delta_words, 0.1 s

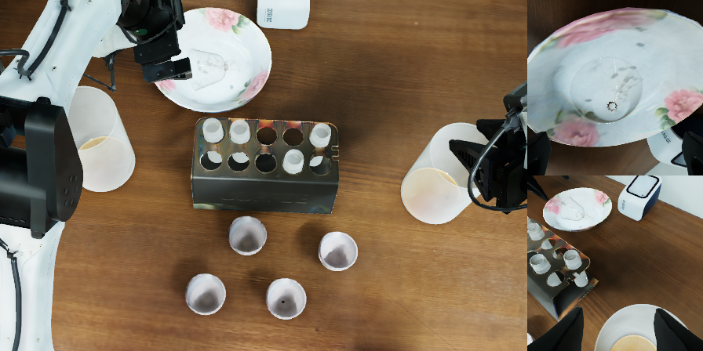R 279 626 311, -55 49 68, 79 4 61, 44. L -92 749 515, 35 91 22, -16 -17 97, 84. Camera 856, 4 92 38, 100 -4 0

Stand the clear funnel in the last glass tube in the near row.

R right 0 open 1 L right 10 down 38 away 1 tipnear 2 ccw 1 tipleft 1 close 1
